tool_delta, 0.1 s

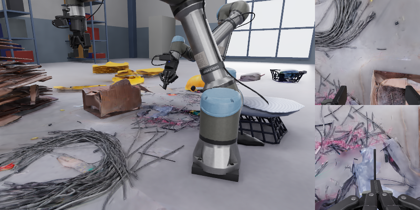R 43 228 1237, -30 85 -43, -82 0 57, 2. L -356 47 1018, 1 100 0, -73 1 68, 87. Camera 377, 0 26 96, 100 0 0

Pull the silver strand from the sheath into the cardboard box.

R491511547503476495498 L500500500500500500501
